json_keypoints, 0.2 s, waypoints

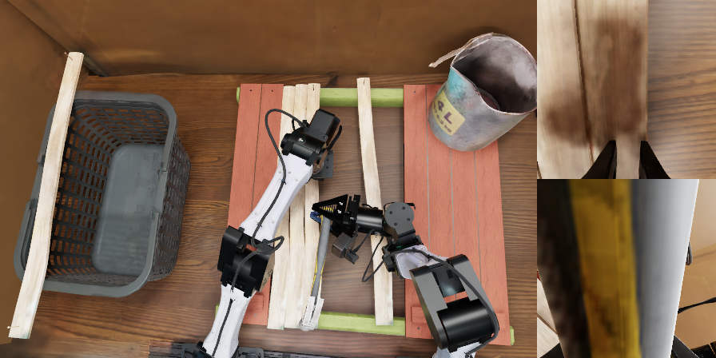R 343 29 147, 18 98 -2, 35 -4 94, 35. L 465 42 66, 13 -2 -99, -3 -100 1, 13. Camera 156 7 1128, 26 13 -96, 4 -99 -13
{"right": {"points": [322.2, -88.7, 149.4, 333.9, 30.5, 120.7, 353.1, 28.2, 172.7]}, "left": {"points": [449.9, 44.3, 184.8, 464.9, 25.8, 66.0, 465.9, 58.7, 65.6]}}

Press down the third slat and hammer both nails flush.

{"right": {"points": [321.3, -89.8, 148.6, 344.2, 27.9, 137.3, 341.0, 28.7, 157.1]}, "left": {"points": [450.7, 45.5, 173.1, 464.1, 29.8, 53.8, 465.2, 61.8, 54.0]}}
